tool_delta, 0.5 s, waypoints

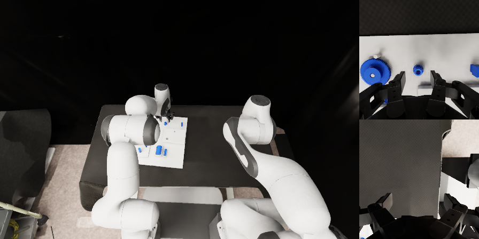R 293 894 474, -1 100 -3, -1 -3 -100, 85. L -99 1144 795, 0 100 1, 99 0 -11, 43. Camera 1202, 0 82 57, 100 0 0

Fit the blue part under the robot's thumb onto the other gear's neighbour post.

L501500518500499499489
